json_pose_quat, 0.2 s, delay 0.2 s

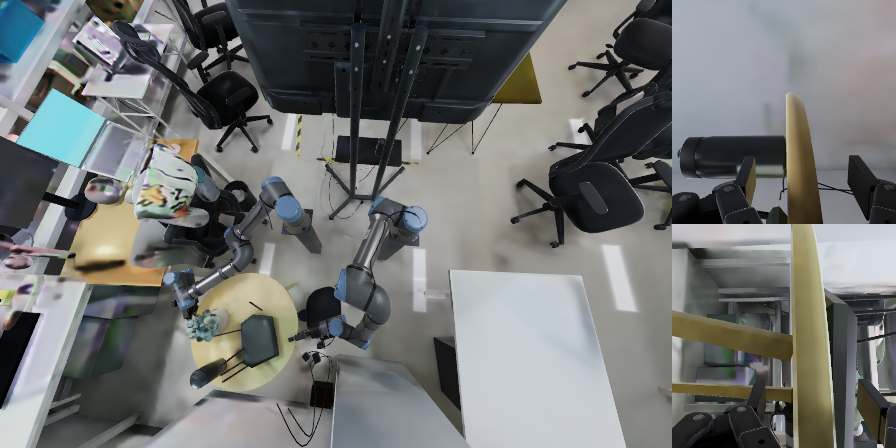R -632 272 709, -39 92 0, 1 1 100, 63. L -619 841 708, -90 -43 0, 0 0 -100, 64. Camera -348 -12 2058, 28 7 -96, 10 -99 -5
{"right": {"position": [-0.632, 0.272, 0.709], "rotation": [0.145, 0.138, -0.695, -0.691], "gripper": 0.063}, "left": {"position": [-0.619, 0.841, 0.708], "rotation": [0.375, -0.377, -0.598, 0.599], "gripper": 0.064}}

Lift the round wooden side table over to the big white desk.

{"right": {"rotation": [0.141, 0.142, -0.695, -0.690], "gripper": 0.047}, "left": {"position": [-0.619, 0.841, 0.707], "rotation": [0.375, -0.376, -0.599, 0.599], "gripper": 0.047}}
